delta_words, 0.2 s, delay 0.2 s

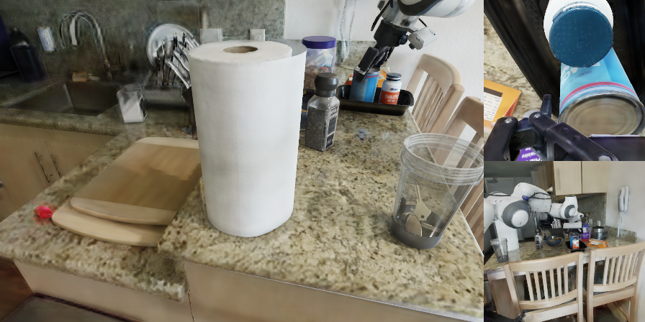R 366 279 913, -24 95 22, -69 0 -73, 89. Camera 369, -1 53 85, 100 3 0

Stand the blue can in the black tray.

R right 5 up 38 near 6 tipaway 0 close 1
